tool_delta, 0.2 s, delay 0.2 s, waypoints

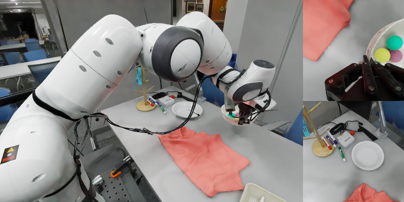R 430 504 612, 11 96 25, 31 -27 91, 6. Camera 639, -3 49 87, 100 6 0

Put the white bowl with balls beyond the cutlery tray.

R445406475501503497495
